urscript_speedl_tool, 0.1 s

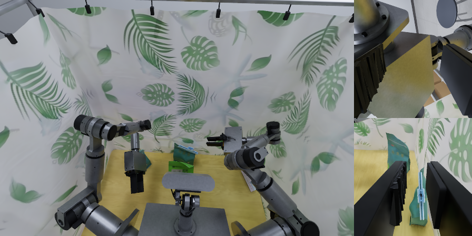R 176 758 480, -89 39 22, 20 -10 97, 19. L -171 783 244, 15 30 -94, 23 92 33, 52. Camera 1135, 0 76 65, 100 -1 0

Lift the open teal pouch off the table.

speedl(in_tool([0.000, 0.000, 0.000, 0.00, 0.00, 0.00]), a=5) # right
rq_move(189) # right
speedl(in_tool([0.000, 0.093, -0.027, -1.01, 0.27, -0.75]), a=5) # left
rq_move(72) # left
